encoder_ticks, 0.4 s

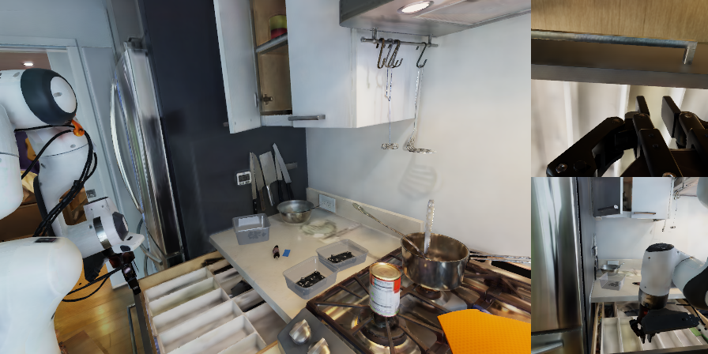R joints 55 16 -11 -150 -25 170 84, 309 302 17, 12 -4 -99, 28 96 -1, 20. Camera 6 -579 580, 75 62 -25, 62 -78 -9
2671,2233,1923,337,1764,3979,3000,20

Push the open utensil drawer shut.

2868,2428,1867,391,1754,4104,3219,20
